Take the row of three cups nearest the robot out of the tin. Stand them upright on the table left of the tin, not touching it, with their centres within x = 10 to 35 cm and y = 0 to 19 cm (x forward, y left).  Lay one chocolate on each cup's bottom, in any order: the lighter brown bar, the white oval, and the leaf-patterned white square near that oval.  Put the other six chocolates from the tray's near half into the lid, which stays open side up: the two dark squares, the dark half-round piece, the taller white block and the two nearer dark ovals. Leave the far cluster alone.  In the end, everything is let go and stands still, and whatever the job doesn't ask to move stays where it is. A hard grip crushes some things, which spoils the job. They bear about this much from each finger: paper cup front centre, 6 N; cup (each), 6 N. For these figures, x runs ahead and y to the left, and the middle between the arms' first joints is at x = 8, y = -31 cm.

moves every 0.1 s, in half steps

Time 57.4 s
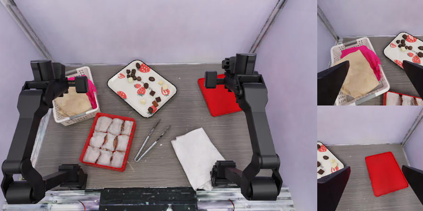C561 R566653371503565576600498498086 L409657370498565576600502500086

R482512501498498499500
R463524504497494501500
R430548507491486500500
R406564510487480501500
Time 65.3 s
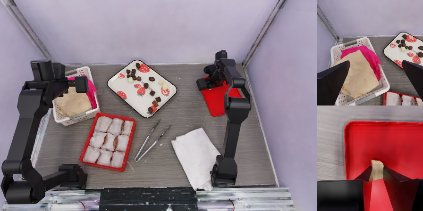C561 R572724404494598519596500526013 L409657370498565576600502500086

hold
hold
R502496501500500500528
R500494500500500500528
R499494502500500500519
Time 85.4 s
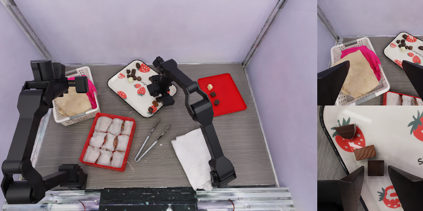C561 R499724385477597489462501592039 L409657370498565576600503500086

R496512498
R499508497
hold
hold
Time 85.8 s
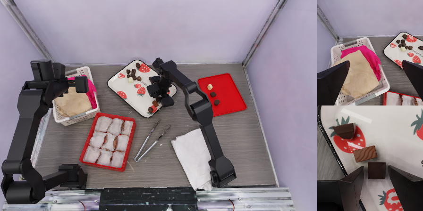C561 R499725385477597489462501592039 L409657370498565576600503500086

hold
hold
R500500500500498500477
R499500502500500500477
R499500502500500500488
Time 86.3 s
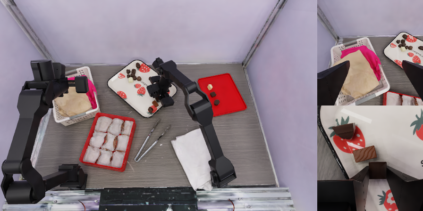C561 R499725385477597489461501592023 L409657370498565576600503500086

R500500500500500500494
R500500500500500500494
R500500500500500500494
R501500503502500501504
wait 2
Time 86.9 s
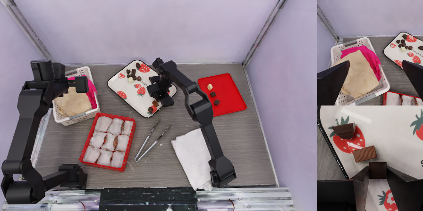C561 R499725385477597490461500592023 L409657370498565576600503500086

hold
hold
R501480498
R501460498
R531438505500504500500
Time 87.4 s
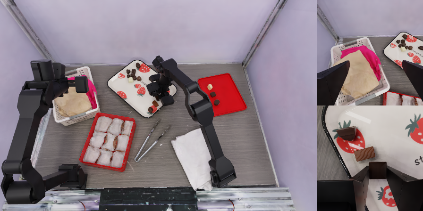C561 R499720385476597490462500592023 L409657370498565576600503500086

R563428510500510500500
R605452519500520500500
R625482524500524500500
R634502523498530499500
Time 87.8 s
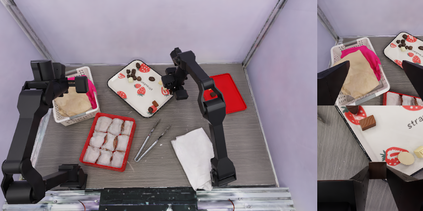C561 R520712389475597493475501597023 L409657370498565576600503500086

R635504526500534500500
R633504525500538500500
R633502525500540500500
R633502525500540500500
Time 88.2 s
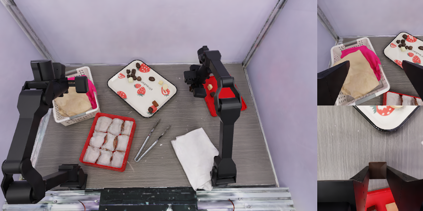C561 R547713394474597499501501600023 L409657370498565576600503500086

R633504525500538500500
R633504525500536500500
R633504525500534500500
R617516522500526500500
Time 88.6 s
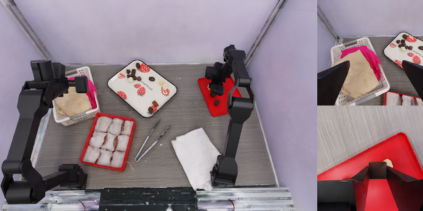C561 R573714399475597506526500597023 L409657370498565576600503500086

R599526519500520500500
R562536512500512500500
R537540510500506500500
R515536505
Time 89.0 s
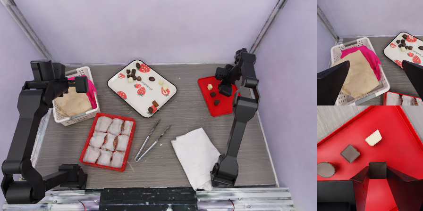C561 R585721401475597508533501594023 L409657370498565576600503500086

R506528502
R502520501
R500516500
R498508499
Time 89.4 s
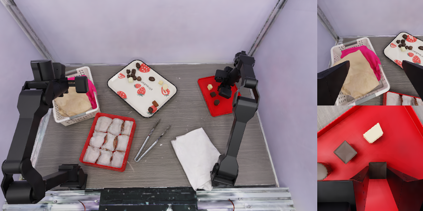C561 R585725401475597508533501594023 L409657370498565576600503500086

hold
hold
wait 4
R502498501501502498515
R501496498500502500515
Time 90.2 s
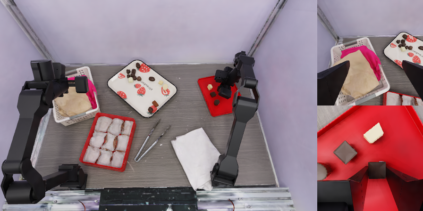C561 R585725401475597508533501594033 L409657370498565576600503500086

R500498500500500500511
hold
hold
hold
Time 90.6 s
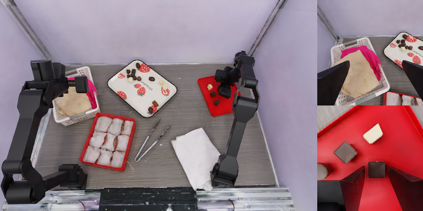C561 R585724401476597508533501594036 L409657370498565576600503500086

hold
R498480499
R497456497
R455444483501506498500
R409444469501512498500
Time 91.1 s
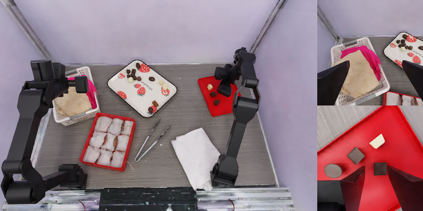C561 R580716399476597508536501593036 L409657370498565576600503500086

R376464459499520497500
R367478455497526497500
R364490452497530497500
R364496452495532496500
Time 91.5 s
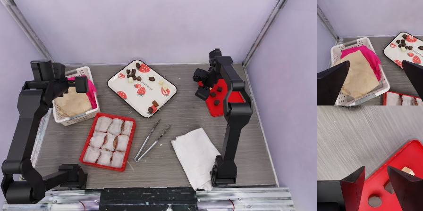C561 R553712390482598510552501586036 L409657370498565576600503500086

R363496454495534496500
R364496452495536496500
R364496452495536496500
R362496451494536498500
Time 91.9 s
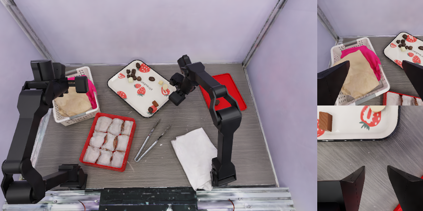C561 R526711381489599511571500571036 L409657370498565576600503500086

R361496453494532498500
R362496451494530498500
R371502455494524498500
R377508457494520499500
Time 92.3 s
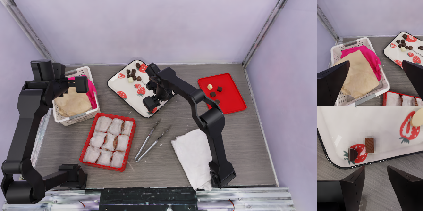C561 R499711372493599510583500556036 L409657370498565576600503500086

R414514472496514500500
R444518482500506500500
R478512495
R492504499
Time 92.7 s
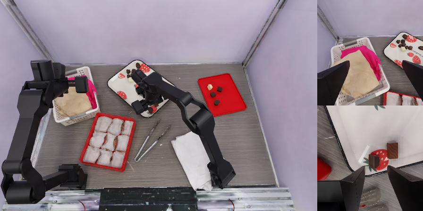C561 R490714368494599509585500552036 L409657370498565576600503500086

hold
hold
hold
hold
R500514500500496500500
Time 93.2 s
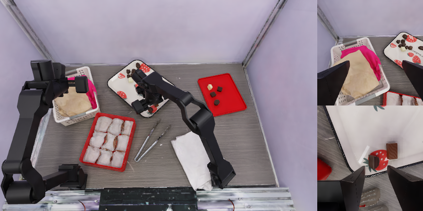C561 R490714369494599509585500552036 L409657370498565576600503500086

R498530499500490500500
R498540499498490499500
R497540501500490500500
R497532501
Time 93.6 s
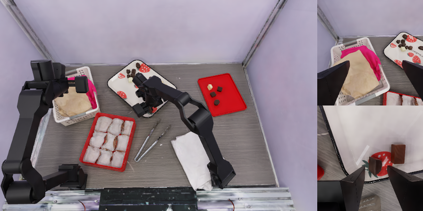C561 R489721369494599509582500557036 L409657370498565576600503500086

R498524504
R499516502
R500514500
R500508500
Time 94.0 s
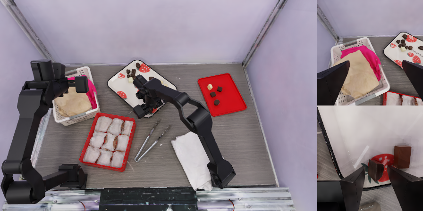C561 R489725369494599509581500558036 L409657370498565576600503500086

hold
hold
hold
R500500500498500499474
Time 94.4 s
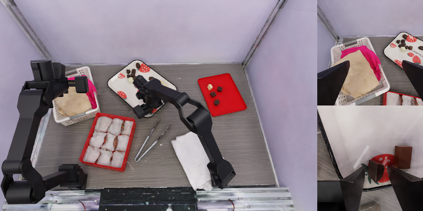C561 R489725369494599509581500558031 L409657370498565576600503500086

R500500500500500500474
R498500499500500500486
R500502500500500500492
R499500502500500500492
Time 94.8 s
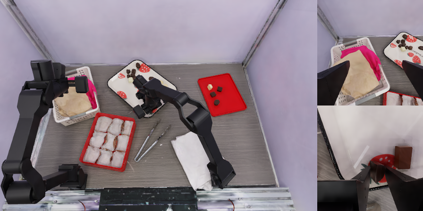C561 R489725369494599509581500558020 L409657370498565576600503500086

R500500500500500500492
hold
R501482498
R503462499
R533438505500506500490
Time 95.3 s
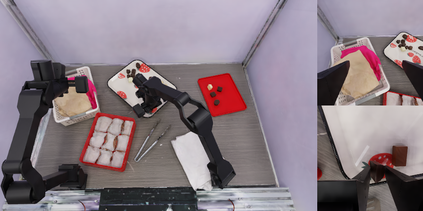C561 R490720369494599508582500558020 L409657370498565576600503500086

R562424512500510500490
R602450520500520500490
R624482521500526500490
R636502522500534500490
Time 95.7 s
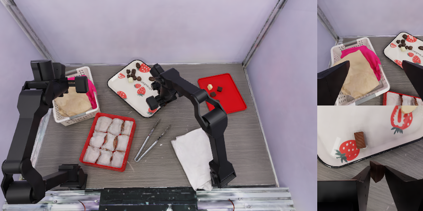C561 R511712372495600509590500544020 L409657370498565576600503500086

R634502523502536501490
R634502523500540500490
R635502526500542500490
R637502527500546500490
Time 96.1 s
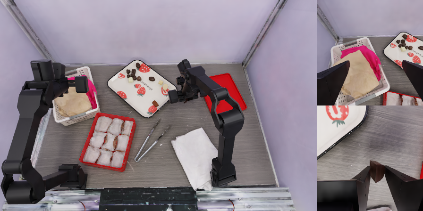C561 R538713377498599510598500518020 L409657370498565576600503500086

R636502524500546500490
R634502523500544500490
R634502523502540501490
R634502523502538501490
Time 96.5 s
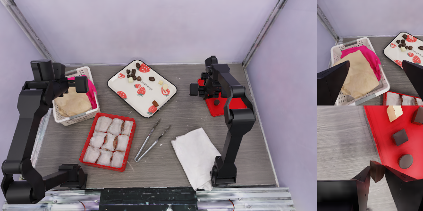C561 R565713381501599510599500488020 L409657370498565576600503500086

R636504524500536500490
R617512522500528500490
R597524518501520498490
R562534512501512498490
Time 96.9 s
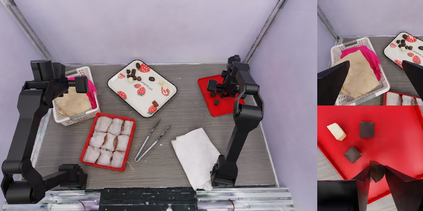C561 R586717385503599510595500470020 L409657370498565576600503500086

R539538510500508500490
R515534505
R506528501
R501518503
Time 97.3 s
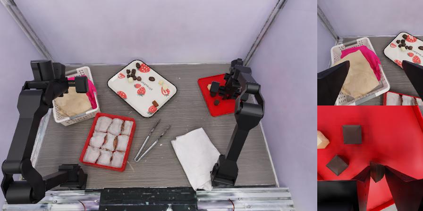C561 R590724386503600509595500468019 L409657370498565576600503500086

R499514502
R500506500
hold
hold
